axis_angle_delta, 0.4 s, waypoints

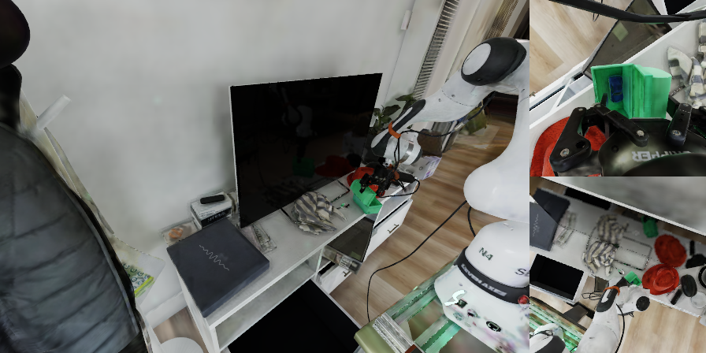R 490 -252 596, 9 23 -97, 35 90 25, 87. Camera -28 632 1222, 75 -41 -52, -47 -88 2

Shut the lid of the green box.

position: -0.7 -3.1 0.3; rotation: -0.91 0.28 0.31 1.5; gripper: 8.7
